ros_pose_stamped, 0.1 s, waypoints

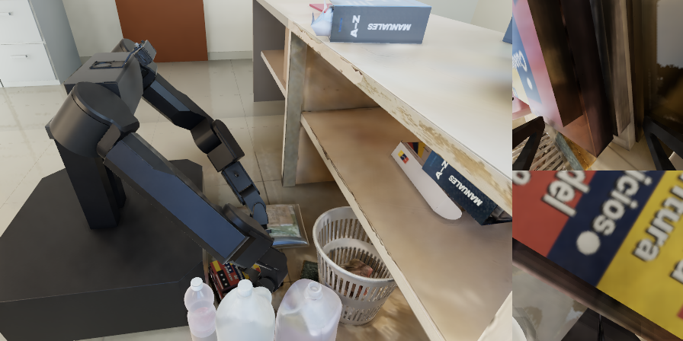R 339 -218 -366, -32 25 -91, 67 74 -3, 0. L 391 -72 -340, 3 -66 -75, -6 75 -66, 100. Camera 252 -850 573, 12 82 -56, 99 -14 0
right_pose: {position: {x: 0.3389, y: -0.2182, z: -0.3663}, orientation: {x: -0.356, y: -0.911, z: -0.061, w: 0.199}}
right_gripper: {position: 0.0000}
left_pose: {position: {x: 0.3908, y: -0.0720, z: -0.3396}, orientation: {x: -0.035, y: 0.934, z: -0.355, w: 0.004}}
left_gripper: {position: 0.0995}

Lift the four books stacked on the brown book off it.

right_pose: {position: {x: 0.3285, y: -0.1783, z: -0.3663}, orientation: {x: -0.389, y: -0.892, z: -0.089, w: 0.210}}
left_pose: {position: {x: 0.4163, y: -0.0636, z: -0.3336}, orientation: {x: -0.038, y: 0.933, z: -0.357, w: 0.011}}
left_gripper: {position: 0.1000}
